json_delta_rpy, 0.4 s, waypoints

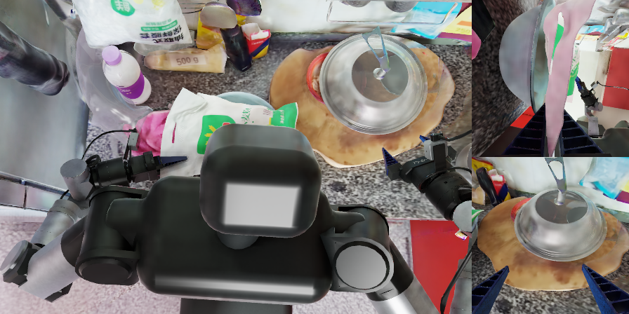R 253 -418 231, 77 30 -56, 37 -93 0, 103. L 200 159 137, 37 -91 -17, 17 -12 98, 15. Camera -5 0 1203, 20 1 -98, 6 -100 0

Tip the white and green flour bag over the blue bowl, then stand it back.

{"left": {"position": {"x": -19.7, "y": 11.8, "z": 82.8}, "rotation": {"roll": 3.2, "pitch": -0.8, "yaw": 1.0}, "grip": 0.00}}
